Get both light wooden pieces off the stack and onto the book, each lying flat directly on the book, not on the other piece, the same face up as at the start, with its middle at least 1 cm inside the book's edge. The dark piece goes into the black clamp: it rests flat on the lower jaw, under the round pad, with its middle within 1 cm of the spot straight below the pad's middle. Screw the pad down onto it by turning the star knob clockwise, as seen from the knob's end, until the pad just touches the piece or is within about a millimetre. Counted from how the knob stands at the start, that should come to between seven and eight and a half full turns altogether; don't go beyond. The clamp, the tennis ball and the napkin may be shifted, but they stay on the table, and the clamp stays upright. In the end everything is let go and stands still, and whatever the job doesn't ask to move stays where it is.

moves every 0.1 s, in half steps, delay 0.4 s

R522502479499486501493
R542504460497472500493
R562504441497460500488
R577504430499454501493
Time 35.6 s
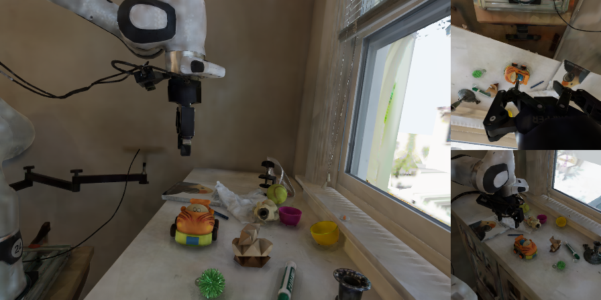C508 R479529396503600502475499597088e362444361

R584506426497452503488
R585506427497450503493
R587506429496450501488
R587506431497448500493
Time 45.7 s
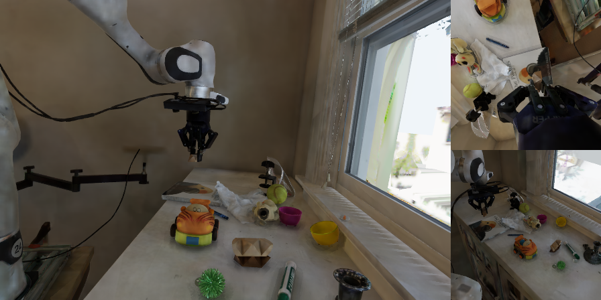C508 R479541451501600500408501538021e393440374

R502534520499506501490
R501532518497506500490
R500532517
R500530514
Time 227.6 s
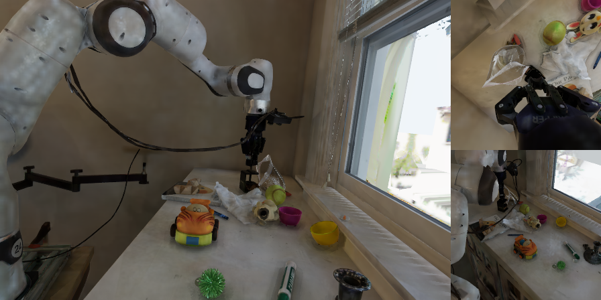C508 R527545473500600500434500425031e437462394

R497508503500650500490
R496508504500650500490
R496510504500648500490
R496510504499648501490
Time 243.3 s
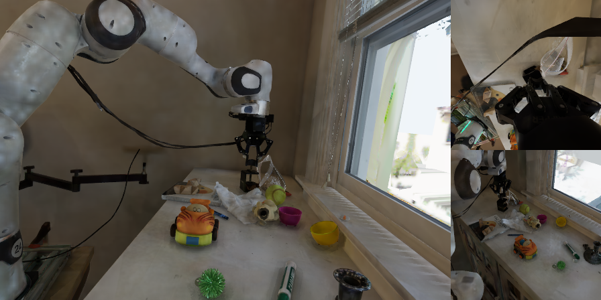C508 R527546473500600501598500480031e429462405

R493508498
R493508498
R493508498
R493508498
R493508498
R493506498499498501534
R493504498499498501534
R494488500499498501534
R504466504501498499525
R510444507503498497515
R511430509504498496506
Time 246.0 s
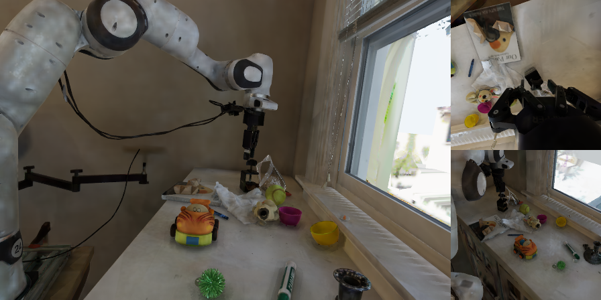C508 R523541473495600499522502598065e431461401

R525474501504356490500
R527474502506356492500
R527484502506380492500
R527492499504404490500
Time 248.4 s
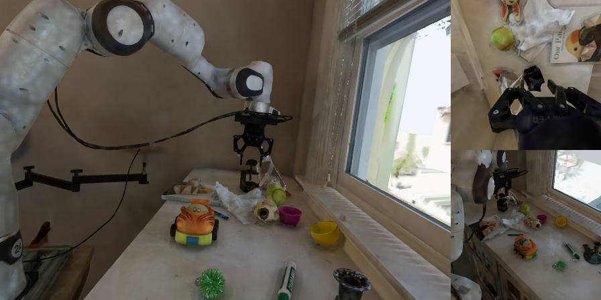C508 R526547473499600499401499517065e435462397

hold
hold
hold
hold
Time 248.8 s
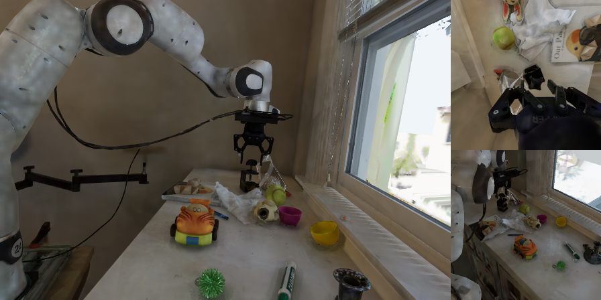C508 R527546474500600500401500516065e435462397

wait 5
R499500499500510500495
R500500497500520500495
R500500497500530500491
R499500499500534500495
R497500503501528501475
R496500504501518501478
R494500506501512501482
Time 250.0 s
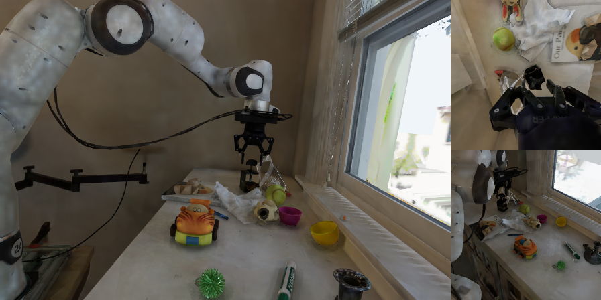C508 R527546473500600499402500520059e435462397

R493500507501508501492
R493500507501508501500
R493500507501506501500
R493500507
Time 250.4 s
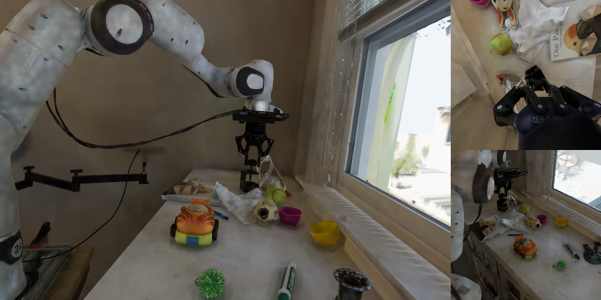C508 R527546472500600499404501529038e435462397

R494500506
R494500506
R494500506
R496500504
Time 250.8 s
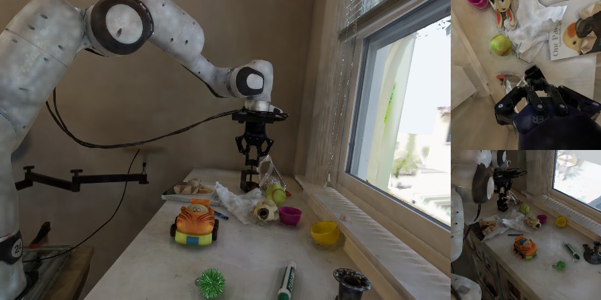C508 R527546472501600499405501532035e435462397

hold
hold
hold
hold
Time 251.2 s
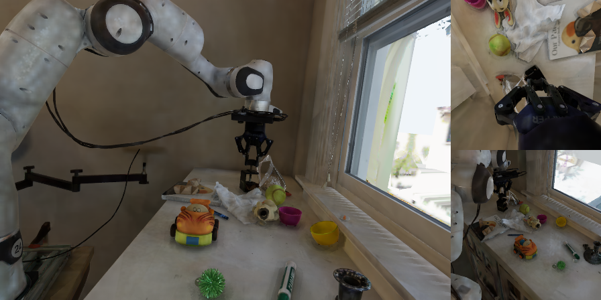C508 R527546473500600499405500533035e435462397

hold
R500502500500512500466
R500504500500524500466
R501506499500538500466
R501508499500548500490
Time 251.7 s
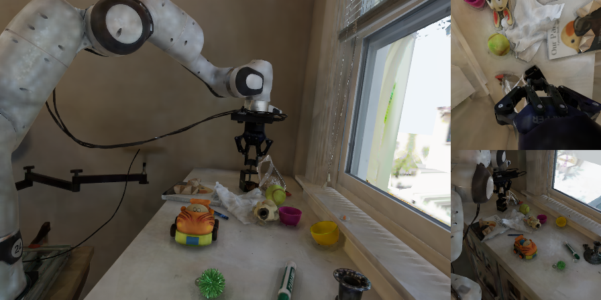C508 R527546473500600500405500533035e435462397

R501508499500578500490
R501508499499606499490
R501508499497626500490
R501508499497634500490
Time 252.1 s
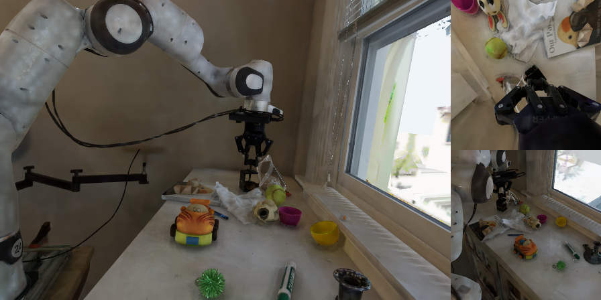C508 R527546473500600500410500544035e435462397

R503508497499638499490
R502508496499640499490
R503508494497640500490
R504508493497642500490
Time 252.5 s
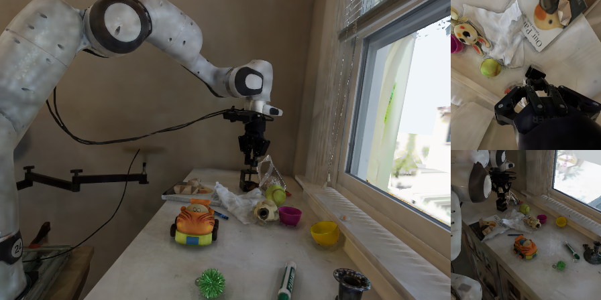C508 R526546474499600500444499583035e434462399

R504508493497642500490
R503508494497642500490
R500510494497640500490
R500510494497640500490
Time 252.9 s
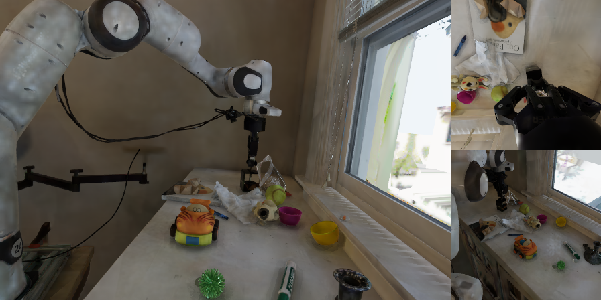C508 R526546474499600501513499599035e432461401

R499510496496640501490
R499510496496642501490
R499510496497642503490
R497510497497640503490
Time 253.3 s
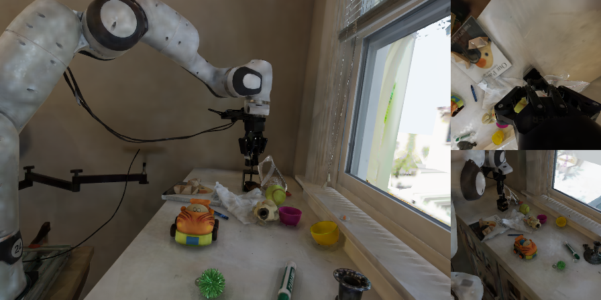C508 R526546474500600502576499565035e431461402

R497510497497618503490
R497510500496596501490
R499510501496560501490
R499510501496534501490
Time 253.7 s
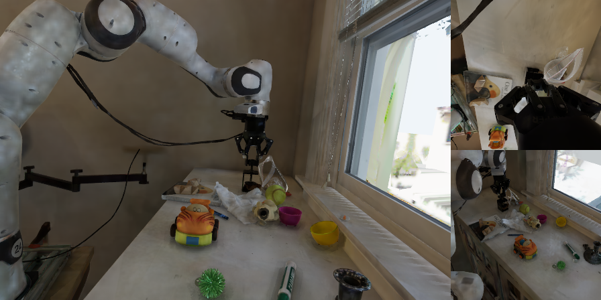C508 R526546474500600502600500498035e429461404

R499510501497514503490
R499510501497506503490
R500510503
R500510503
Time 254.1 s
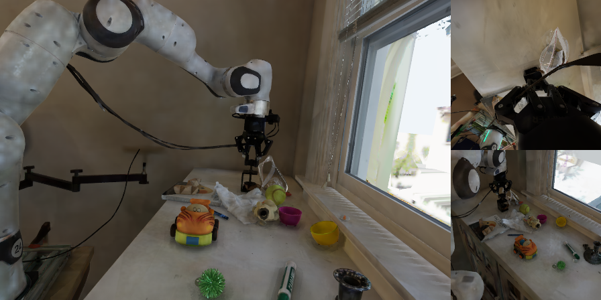C508 R526546473501600502588500453035e428461405

R500508503
R500508503
R501508504
R503508503
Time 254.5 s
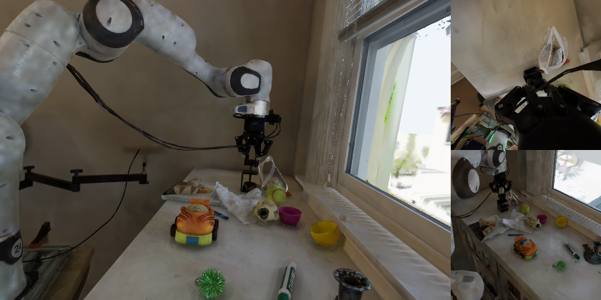C508 R526546473500600502586501449035e428461405

R503508500
R503508500
R503508500
R503508500
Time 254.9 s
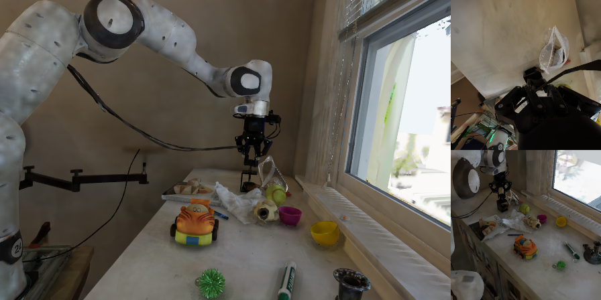C508 R526546473500600501586501449035e428462405

R503508500
R503508500
R503508500
R503506500499500499531
R503506500499500499531
R503494500499500499531
R504476502500500497522
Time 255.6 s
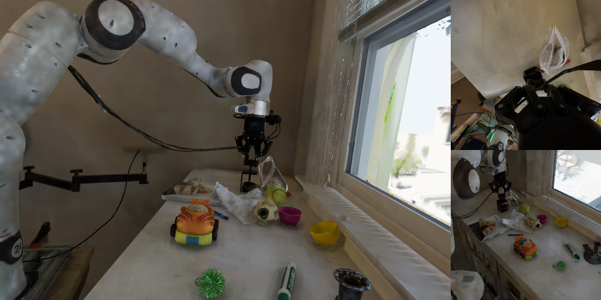C508 R526546473499600501586501449034e429462406

R507446502502500496513
R507422499
R494408494502500496511e476478492
R482402490502500496511e465468486
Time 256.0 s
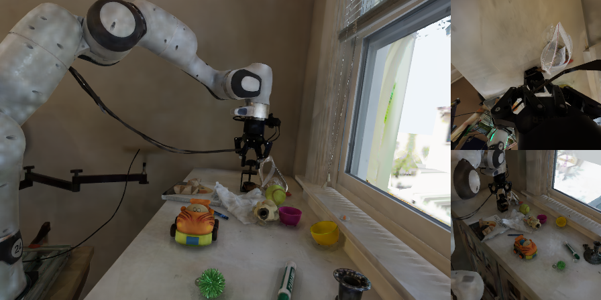C508 R525548473498600499586501449057e429463406

R466398488503500497519
R456398489504498499511
R466422488506500500510
R479444487
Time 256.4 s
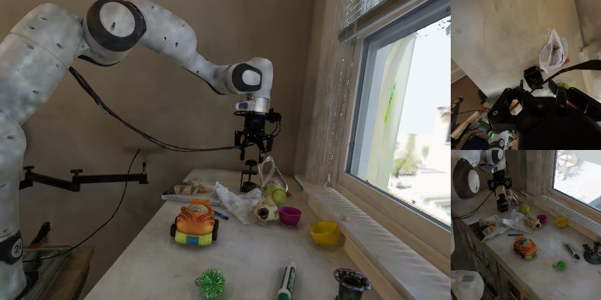C508 R526542474499600498586500449073e428462406

R490466487
R495480489
R495484491
R495484491
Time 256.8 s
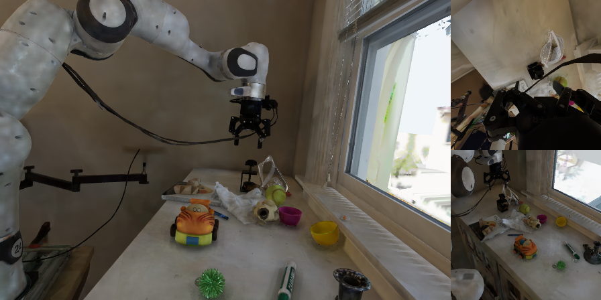C508 R521531474499600498586500449088e424459405

R495484491
R493484493
R494488494
R497496497
hold
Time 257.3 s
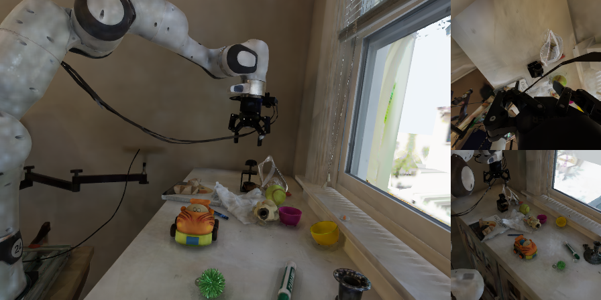C508 R521530473499600499586500449088e424458404

R501506504
R504506507
R506502506
R506500503
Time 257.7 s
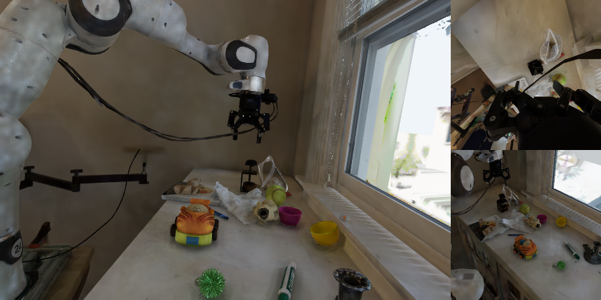C508 R520527471499600500586501449088e422457402

R507500502
R506500500
R506500500
R504500502
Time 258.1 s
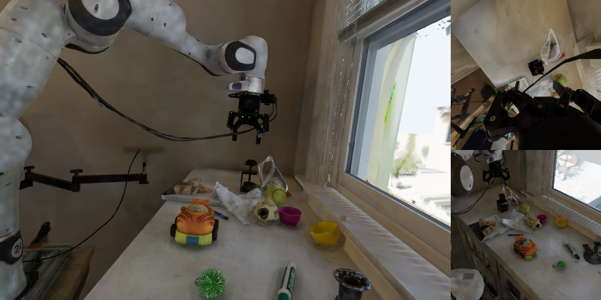C508 R519528472499600500586501449088e422456402

R504500502
R504500502
R504500502
R504500502
R504500502
R504500502
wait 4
